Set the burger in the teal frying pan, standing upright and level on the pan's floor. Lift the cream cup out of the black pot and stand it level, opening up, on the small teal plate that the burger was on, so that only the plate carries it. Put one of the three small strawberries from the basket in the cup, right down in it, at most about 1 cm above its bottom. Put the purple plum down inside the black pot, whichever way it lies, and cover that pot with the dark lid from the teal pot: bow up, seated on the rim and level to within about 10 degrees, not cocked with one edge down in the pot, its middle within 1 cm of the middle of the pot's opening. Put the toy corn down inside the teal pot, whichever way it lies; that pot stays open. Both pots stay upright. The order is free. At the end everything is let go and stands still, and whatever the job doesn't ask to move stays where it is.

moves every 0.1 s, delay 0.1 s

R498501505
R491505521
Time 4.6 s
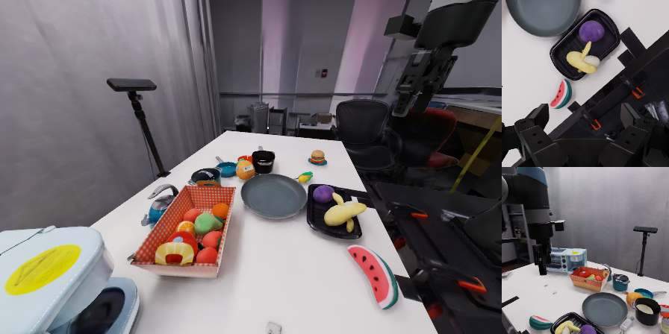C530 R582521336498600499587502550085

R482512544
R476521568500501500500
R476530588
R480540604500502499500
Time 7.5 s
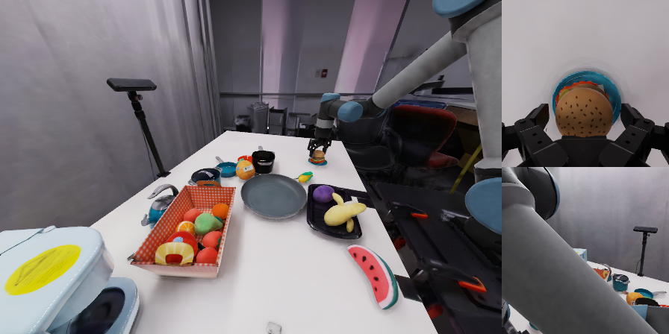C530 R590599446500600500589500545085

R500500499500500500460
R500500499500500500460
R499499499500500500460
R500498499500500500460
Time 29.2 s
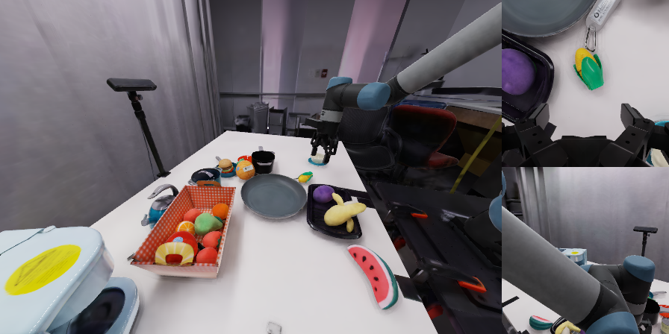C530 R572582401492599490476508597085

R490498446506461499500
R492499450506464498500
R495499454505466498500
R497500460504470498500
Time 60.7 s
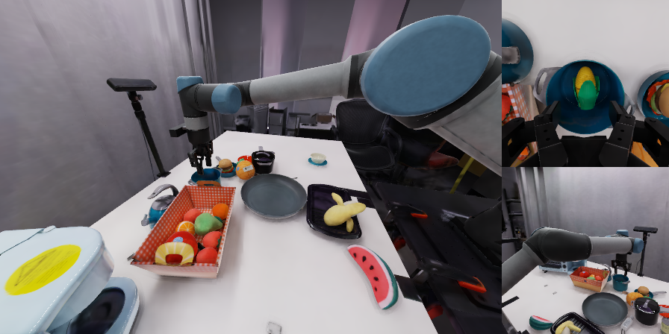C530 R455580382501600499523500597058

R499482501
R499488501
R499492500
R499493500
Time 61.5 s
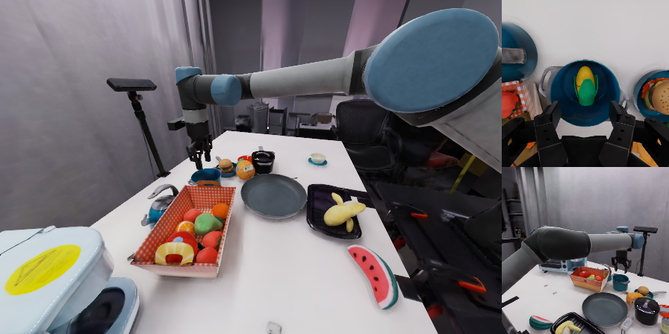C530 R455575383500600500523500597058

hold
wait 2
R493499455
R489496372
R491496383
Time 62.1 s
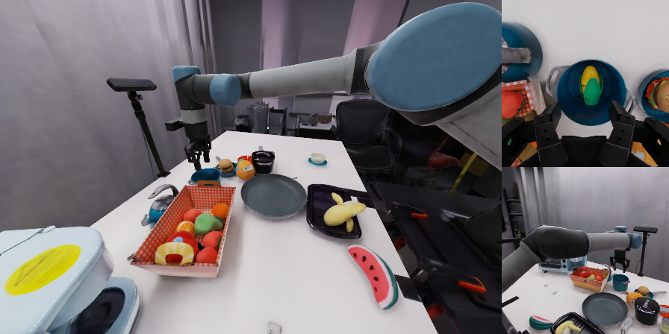C530 R454575373500600500523500597058

R500497394
R501499456
R502500466
hold
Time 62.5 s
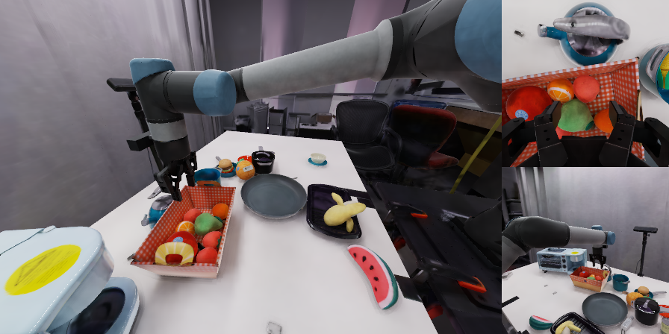C530 R453574339500600500523500597058

hold
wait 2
R500528502496499500500
R502575505489497502500
R505594505487496503500
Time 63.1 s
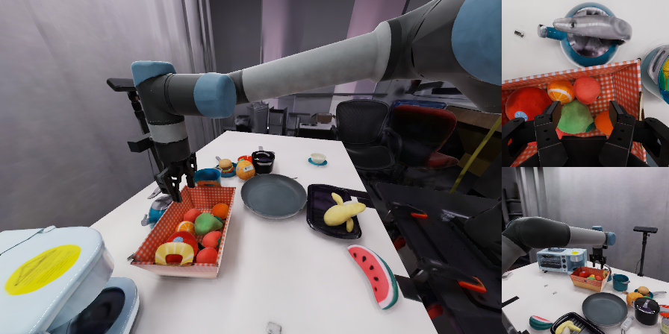C530 R452579339499600497522503597058

R505562503492498502500
R503521501
R502505501
R502505501
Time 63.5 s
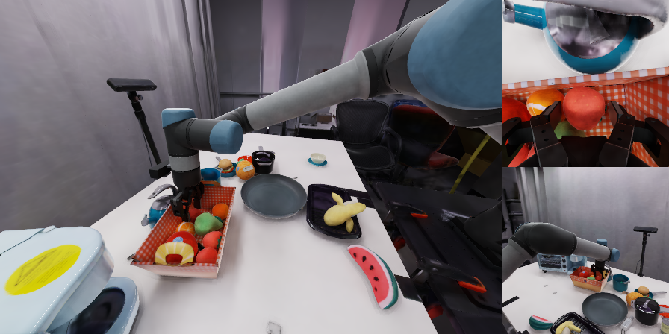C530 R453597340497599489520512597058

R501505501
R501505501
R501504500
R502503500
R501503500
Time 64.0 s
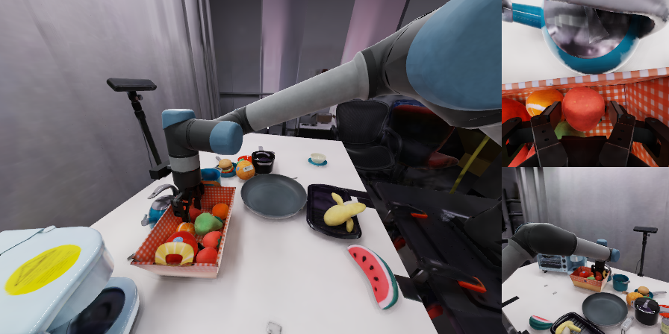C530 R453598340497599488520512597058

R501502500
hold
hold
hold
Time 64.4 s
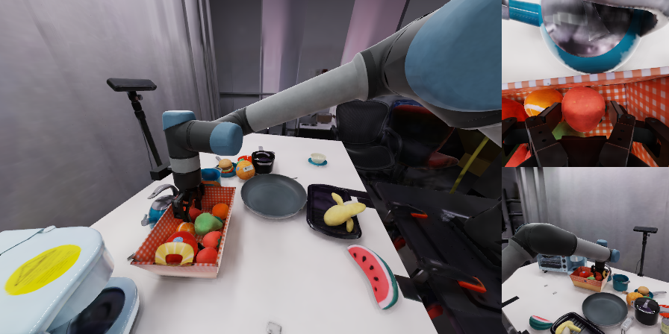C530 R454598340498599488520512597058

hold
R500499501500500500460
R500499501500500500460
R500499500500500500460
R499499500500500500460
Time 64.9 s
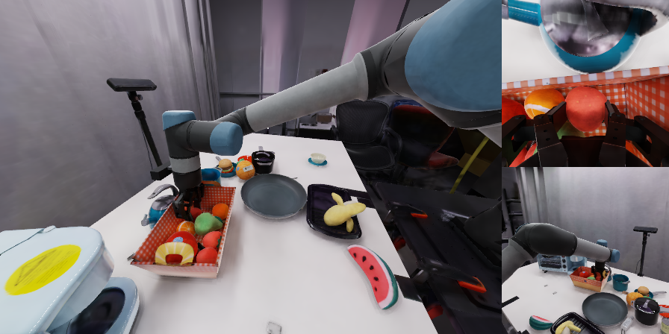C530 R454599341498599488520512597042

R499499500500500500460
R499499500500500500460
hold
hold
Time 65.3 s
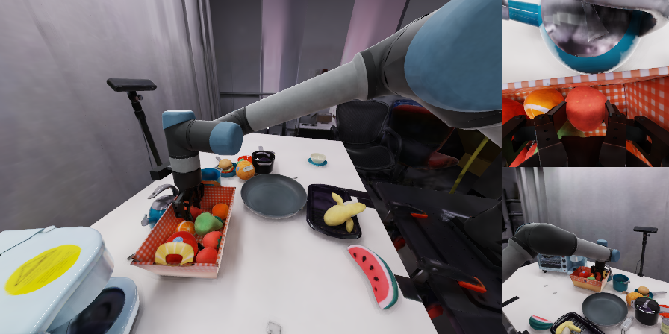C530 R454598341498599488520512597043

R498480501
R497435501
R498394500
R501398500
R502443499
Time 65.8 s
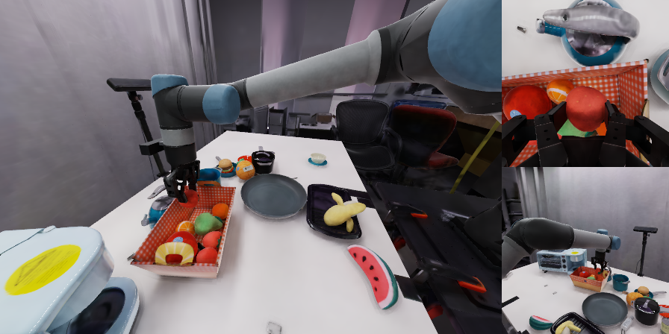C530 R453575341499599488520512597042

R501482500
R499496500
R499496500
R499496500
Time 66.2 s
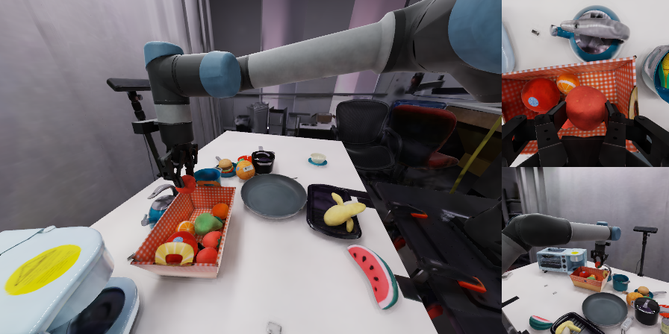C530 R454567341498599488520512597042

R500497500
hold
hold
hold
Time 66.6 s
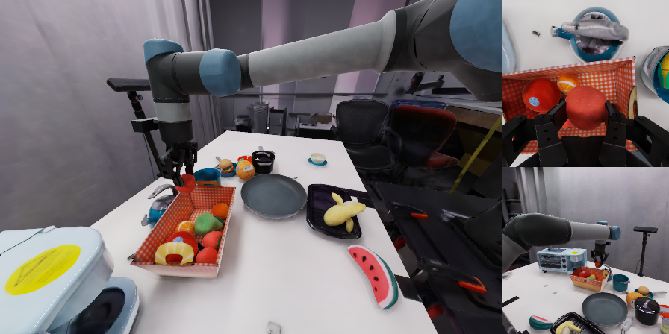C530 R454566341498599488520512597042

hold
R503500510
R514501537500505500490
R532501576501510500490
R555502613502516500490
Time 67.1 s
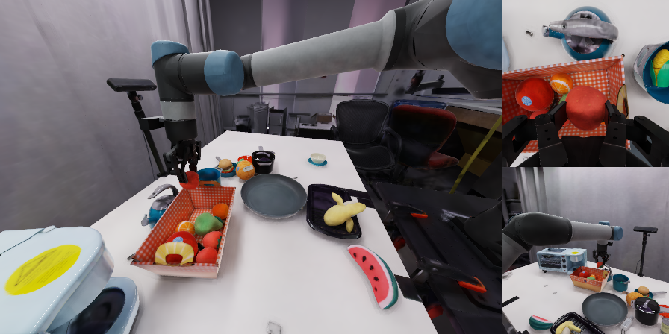C530 R457566349498599488523512597042

R579503638503520499490
R558503593502515499490
R575504596502516499490
R601506606502520499490
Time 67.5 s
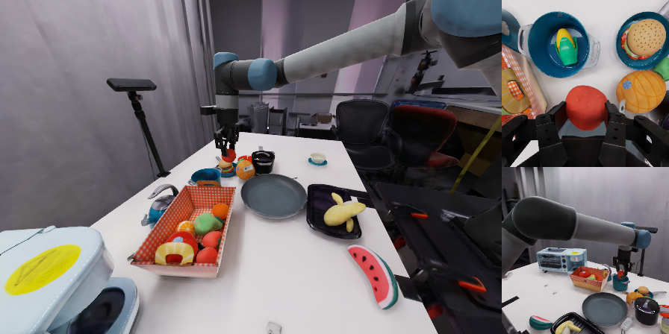C530 R480567388496600492543509590042

R591505592502517499490
R600505581502518499490
R621507578503520498490
R607507567502518498490
